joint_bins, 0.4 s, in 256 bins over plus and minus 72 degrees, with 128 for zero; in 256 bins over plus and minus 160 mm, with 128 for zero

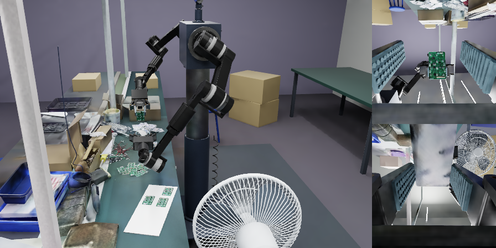R joints -43 58 -84 150 29 72, 386 110 306, 0 95 -32, -100 0 0, 43. L joints 55 39 -52 3 -84 146, 378 229 228, 0 -100 -10, 100 0 3, 66. Torso joints 404. Base. Camera 375 1841 865, -13 -93 -34, -99 14 0

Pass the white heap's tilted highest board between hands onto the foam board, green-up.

128 128 128 128 128 128 98 132 162 154 115 115 128 204 128 128 128 128
